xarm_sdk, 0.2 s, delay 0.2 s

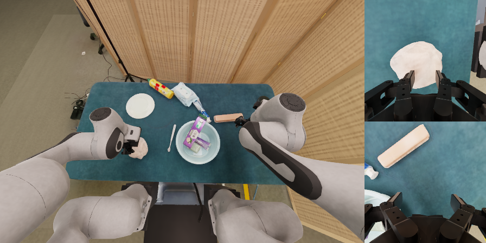R 371 -329 187, 6 -3 -100, -46 -89 0, 84. L 265 275 119, -16 -1 -99, -99 -1 16, 38. Camera 142 -12 846, 37 3 -93, 5 -100 -1
right.set_servo_cartesian([371.1, -328.6, 186.6, 179.9, -4.1, -27.4])
right.set_gripper_position(845)
left.set_servo_cartesian([264.5, 274.8, 119.2, 170.8, -0.6, -89.6])
left.set_gripper_position(381)

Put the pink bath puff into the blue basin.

right.set_servo_cartesian([377.9, -373.2, 183.1, 180.0, -0.9, -26.9])
right.set_gripper_position(848)
left.set_servo_cartesian([268.5, 271.6, 90.3, 170.7, -0.7, -89.5])
